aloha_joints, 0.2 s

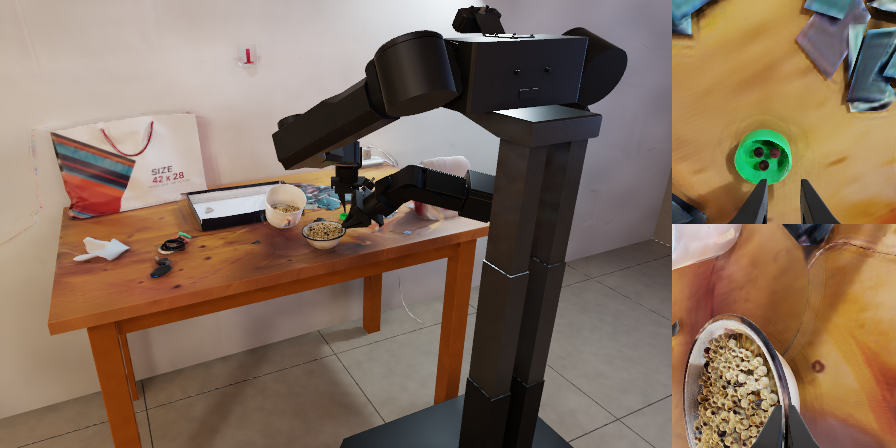R joints -20 -2 59 -92 -73 -56 15, 372 150 50, 53 53 -66, -6 -76 -65, 3. L joints 60 -16 -88 65 75 27 -68, 508 76 35, 4 -2 -100, -41 -91 0, 16. Camera -758 692 598, 83 -38 -40, -41 -91 0
[1.045, -0.273, -1.532, 1.139, 1.302, 0.472, -1.182, 0.16, -0.341, -0.033, 1.033, -1.609, -1.280, -0.980, 0.262, 0.03]

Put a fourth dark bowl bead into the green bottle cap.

[1.089, -0.338, -1.523, 1.269, 1.303, 0.528, -1.220, 0.17, -0.341, -0.033, 1.033, -1.609, -1.280, -0.980, 0.262, 0.00]
